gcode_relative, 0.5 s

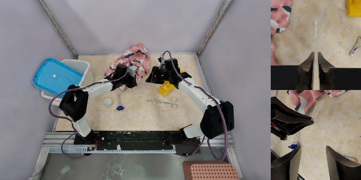R 338 -100 182, 51 61 -61, 23 -78 -58, 44. L 369 -2 95, 43 -67 -60, -71 -67 23, 6. Camera -107 -23 859, 48 3 -87, 0 -100 -3

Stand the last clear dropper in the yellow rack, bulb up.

T1 G91 G1 X28.5 Y25.0 Z-10.9 A0.7 B0.5 C0.4 S43.9
T2 G91 G1 X-2.7 Y0.9 Z12.4 A-4.3 B-4.4 C-5.0 S0.0
